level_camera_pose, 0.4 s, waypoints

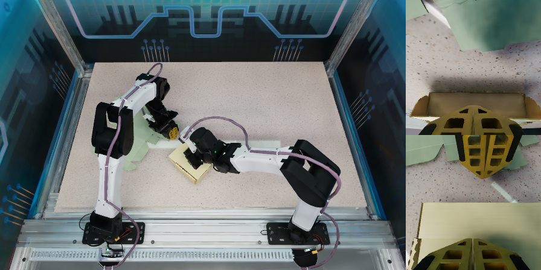R -53 874 441, -54 70 46, 65 0 76, 0. L -114 893 511, 37 86 -35, 67 1 74, 0. Camera 946, 0 86 50, 100 0 0
R487719360446570546565500576000 L472723378537586465567501574000

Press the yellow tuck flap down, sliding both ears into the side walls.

R505719347453578541566500575000 L479720373535588468566501575000
